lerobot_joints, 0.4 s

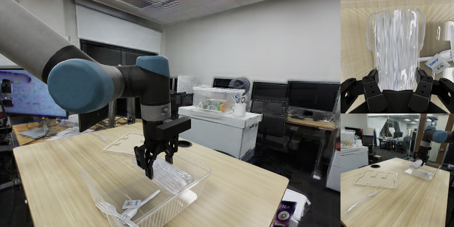R joints -230 -74 109 -130 -86 51, 478 -327 82, 12 -2 -99, -98 18 -12, 60. Camera 141 -596 340, 79 57 -22, 59 -80 5
{"j1.pos": -229.7, "j2.pos": -74.3, "j3.pos": 109.3, "j4.pos": -130.2, "j5.pos": -85.6, "j6.pos": 50.7, "grip.pos": 70}

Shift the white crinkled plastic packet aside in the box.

{"j1.pos": -227.3, "j2.pos": -66.5, "j3.pos": 106.6, "j4.pos": -135.4, "j5.pos": -85.8, "j6.pos": 53.0, "grip.pos": 23}
